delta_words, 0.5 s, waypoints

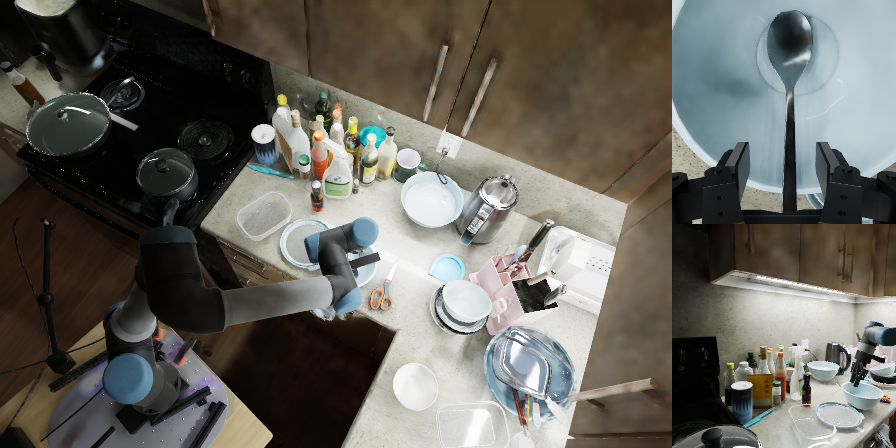R 60 1277 560, -9 96 26, -94 0 -33, 42. Camera 1392, 1 89 45, 100 -1 0

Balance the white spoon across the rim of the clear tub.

R left 10 down 55 away 11 tipaway 0 close 17
